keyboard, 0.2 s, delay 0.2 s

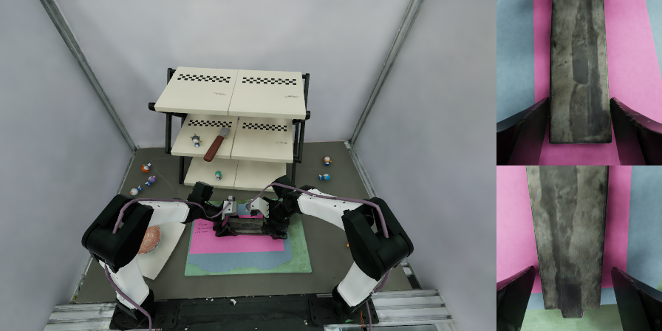R 84 788 363, -48 88 3, 7 0 100, 85. L -59 786 368, 88 48 -5, -5 -1 -100, 65. Camera 811, -1 76 65, 100 1 0

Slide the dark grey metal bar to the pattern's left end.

L> a20 s3 q1 x41
